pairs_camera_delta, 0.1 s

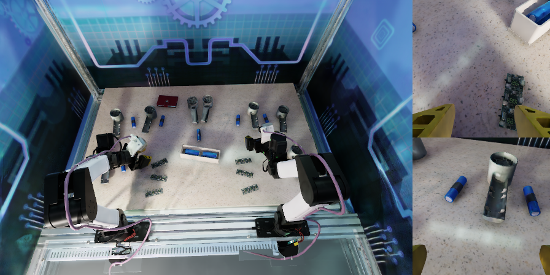R 242 -8 988, -16 -52 84, 98 -21 6, 96. L -263 73 944, 61 -7 79, 64 64 -43, 53. Camera 901, 0 -54 -84

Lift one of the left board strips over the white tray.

L: position x=+7 y=+22 z=-1 rotation rx=-1.6 ry=+4.3 rz=+11.4 grip=-1
